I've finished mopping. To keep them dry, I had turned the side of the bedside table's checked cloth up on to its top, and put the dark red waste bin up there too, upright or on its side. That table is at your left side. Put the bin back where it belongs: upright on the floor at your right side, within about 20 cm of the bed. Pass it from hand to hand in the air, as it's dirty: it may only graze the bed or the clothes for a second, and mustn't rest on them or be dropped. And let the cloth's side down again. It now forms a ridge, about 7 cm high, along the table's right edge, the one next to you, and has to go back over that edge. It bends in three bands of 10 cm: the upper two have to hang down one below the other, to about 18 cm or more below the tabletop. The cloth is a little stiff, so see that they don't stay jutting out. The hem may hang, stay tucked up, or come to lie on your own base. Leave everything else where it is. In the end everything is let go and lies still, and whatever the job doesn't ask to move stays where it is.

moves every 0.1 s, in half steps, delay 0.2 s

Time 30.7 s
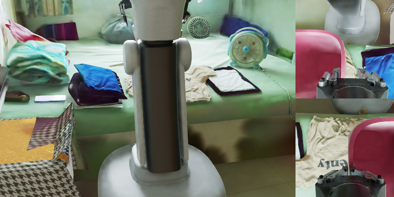C525 R544596661485598512403487480004e628477626 L482581646519596478405513473044e399482613

R558494493500520502496 L455512452498482500500e463484439
R558496495500520502496 L453514454498482500500
R554494493502518502496 L461522453498484502481
R564494492502522500496 L461530453497482504481
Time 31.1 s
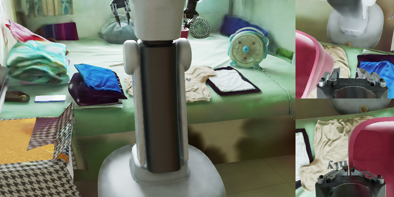C525 R555596660485598514401486493004e638482614 L474581639523596481409514461044e390480601

R560494492500522500496 L463530453495484503487
R558494491500522502496 L465534454495484503491
R564494490502524502496 L463540453495482503494
R559496489502522502496 L467540454495484503500
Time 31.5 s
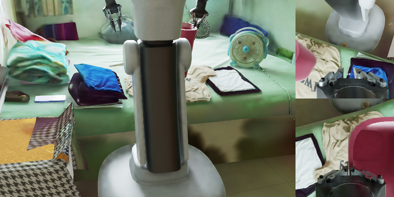C525 R568594659488598517401487508004e646493598 L466587631523596483415512449025e384484590

R555494487500522502496 L469538456495486503493
R559492485500524502496 L467542452495484503494
R555492489502522502496 L469540454495484503500
R553492484502522502496 L469538454495484503494
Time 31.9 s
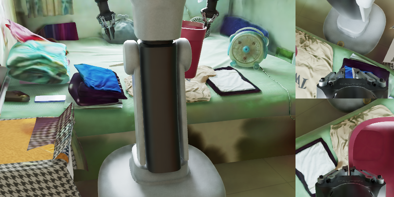C525 R582594657491598518404487525004e650510579 L459595624523596484421508439017e380488581

R558494477500524502496e488532423 L465542454495482503494
R555496477499522504496e491508432 L469540452495484503500
R557496471500522502496 L471538455495484503500
R560494465500524502496 L467540452497482504500
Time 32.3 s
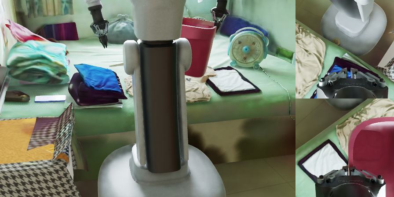C525 R594592653493598520410485541004e648522563 L452603616522596485430505429010e377493570

R552494468500522502496e484500435 L469538454495482503500
R548492467499520504496e486484437 L471536453495482503491e497516445
R553494458499522504496 L467538454497482504491
R551496460500522502496 L471534455498482502500
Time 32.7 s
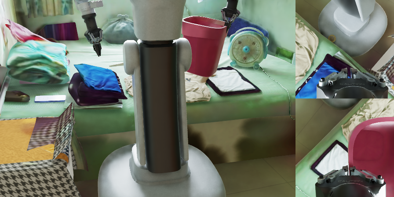C525 R606591647495598521418484555004e645524549 L445611608521597487439502421006e375498559

R548494457500522502496e480476438 L471536455497482504500
R546492453500522502496e480462436 L470538448497480504500
R546494453498520500496 L474534451497482504500
R542492454500520502496 L474534451497482504500
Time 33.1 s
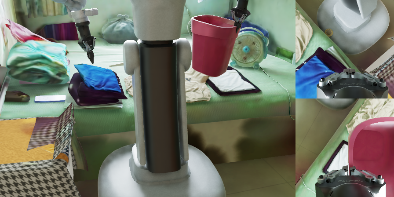C525 R616590639497598522428483567004e640522536 L438619600519597489450500413000e376502546

R543492448500522502496e470464438 L472538451497480504500
R541494450500520500496e473448445 L474536451497480504500
R541496446498520500496 L469534452499482506500
R540494444500522500496 L468536448499480506500
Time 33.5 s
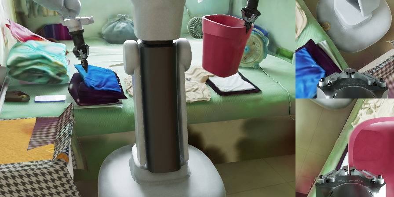C525 R626589629499598522440482578004e634517524 L432626591518598491463498407000e378505532

R537494449500520500496e465454452 L472534451497480506500
R535498447498518498496e467436456 L469534452499482506500
R537500437496518497496 L468538450501482506500
R534500441498518498496 L470536446499480506500
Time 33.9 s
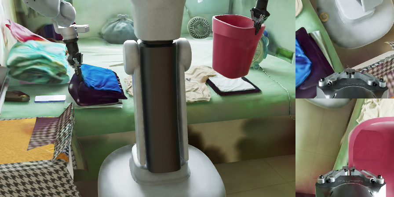C525 R634588619503598522452482586004e626510513 L425633583514599494476498403000e383507521

R529502446500518498496e457458463 L470534448499482508500
R532508440499518496496e457450465 L468536448499482508500
R530510438495516495496 L472534449499482506500
R522516441496514497496 L470536450499482506500
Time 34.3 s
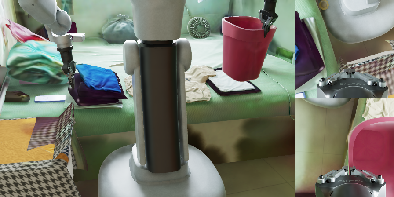C525 R641588607508598520463484591004e618503505 L419640574509600497489498401000e387507512

R522520441496514497496 L468540446499482506500
R520522442496514497496 L470538448499484506500
R515528446496512497496 L472538449499484506500
R511536443494510499496e470490483 L472540449499484506500
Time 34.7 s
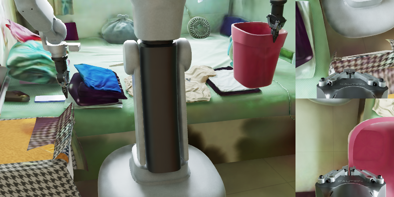C525 R647591594513598516472488595004e609499499 L412647566505600499501499400000e391507506

R509534447494508499496e478484488 L473538453499486504500
R509538447494508499496 L478532464499488504500
R507548446494508499496 L481528468499490504500
R502546454496508499496 L484524473500492502500
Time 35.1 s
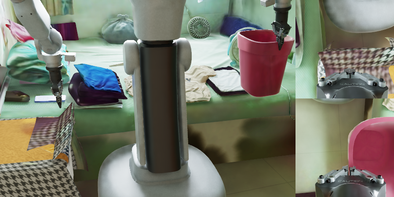C525 R650597583516598512478492597004e604499496 L406655557501600500512500401000e394509502

R497550459496508501496e494492497 L491514480
R496556461496506501496e504488503 L499504492
R497554457494504501496 L504500499
R494558463496504501496 L504500499
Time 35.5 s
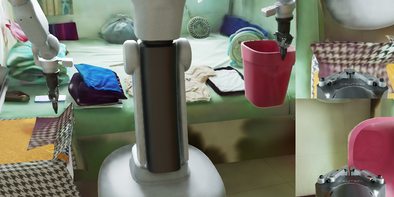C525 R651607574518598508484495599004e601500494 L403659553499600500516500401000e395510501

R491564468496504501496 L504500499
R488560472e513504506 L504500499
R488562476497502504496e517502509 L504500499
R488566474
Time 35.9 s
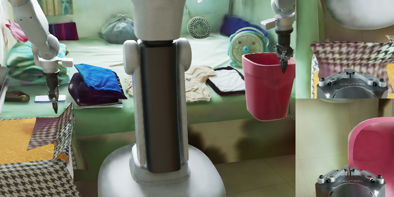C525 R651619567518598504486498599004e601503494 L403659553499600500516500401000e395510501

R487564478498504502496
R486564486
R486570486502502502496e513524508
R486566488e516518511
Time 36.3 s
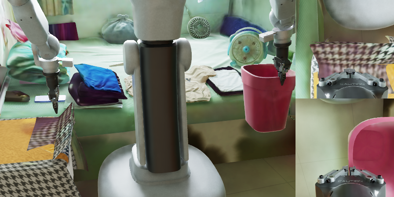C525 R649631562517598502487500599004e603506495 L404659553500600500516500401000e395510501

R488564486500502502496
R487570490502504502496
R487566494
R489566494504502501496
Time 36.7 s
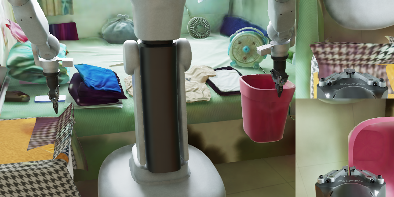C525 R648644560517599503489499599004e605512497 L404659553500600500516500401000e395510501

R490570496
R489568492504504503496e510534514
R489568494e512534516
R491570494502502500496
